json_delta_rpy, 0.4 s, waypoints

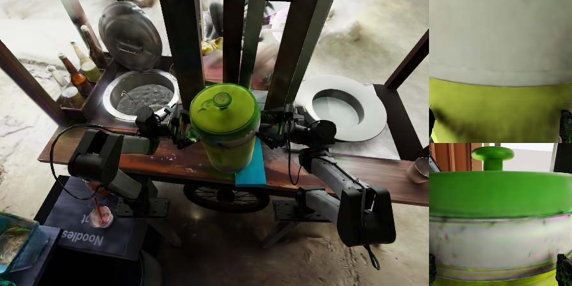R 207 -131 281, 25 96 12, 97 -25 2, 90. L 234 89 212, -1 -100 2, -100 1 1, 94. Camera -251 -3 855, 55 4 -83, 3 -100 -3

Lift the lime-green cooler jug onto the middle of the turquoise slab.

{"right": {"position": {"x": -11.0, "y": -4.8, "z": -6.2}, "rotation": {"roll": 0.0, "pitch": 0.9, "yaw": 1.7}}, "left": {"position": {"x": 3.6, "y": -19.6, "z": 20.4}, "rotation": {"roll": -1.9, "pitch": -2.2, "yaw": 0.2}}}
